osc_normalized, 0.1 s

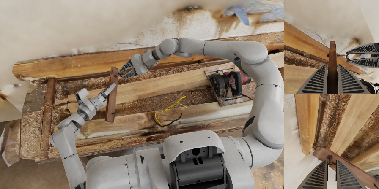R 579 140 265, 15 71 -69, -82 -30 -48, 22. L 542 205 221, 75 -60 -26, -26 -64 72, 27. Camera -115 138 1203, 51 -8 -86, -16 -99 0

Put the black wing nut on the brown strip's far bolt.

[0.000, 0.000, 0.000, 0.000, 0.000, 0.000, 1.00, 0.000, 0.000, 0.000, 0.000, 0.000, 0.000, 1.00]
